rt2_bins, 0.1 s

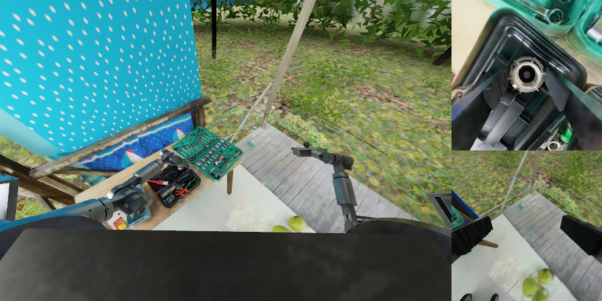R 713 -513 270, 74 -1 -67, 2 -100 2, 96. L 676 375 81, 29 -2 -96, -15 -99 -3, 47. Base. Camera 62 -2 1079, 61 1 -79, 1 -100 0

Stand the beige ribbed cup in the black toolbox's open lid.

0 128 128 128 128 128 128 0 128 128 127 128 128 128 146 128 128 128
